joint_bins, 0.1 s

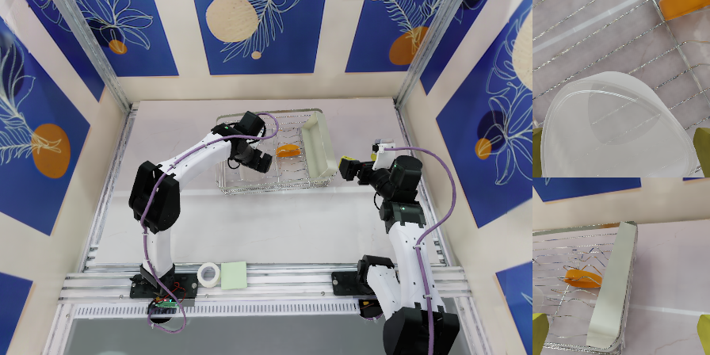R joints -8 46 36 -12 -25 4, 306 -280 232, 89 29 -35, 22 -95 -22, 92. L joints -37 112 94 -49 -5 -9, 383 42 115, 35 -15 -92, -42 -91 -1, 93. Camera -171 -14 944, 50 1 -86, -1 -100 -1

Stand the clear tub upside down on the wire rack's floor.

128 128 128 128 128 128 255 128 128 132 124 128 128 255
